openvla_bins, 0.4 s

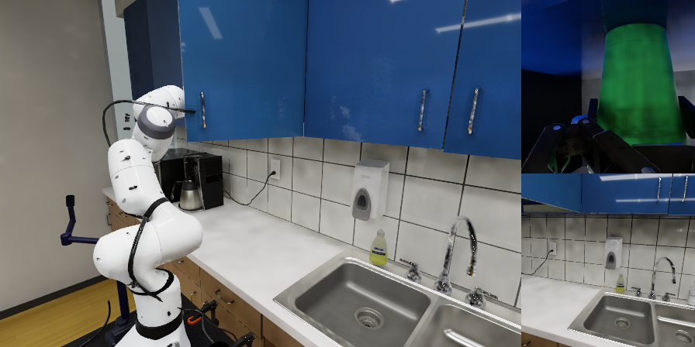R 60 -335 1243, 86 36 36, -30 -21 93, 74. Camera 675, 0 -97 -23

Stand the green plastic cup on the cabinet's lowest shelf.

128 128 128 128 128 128 116
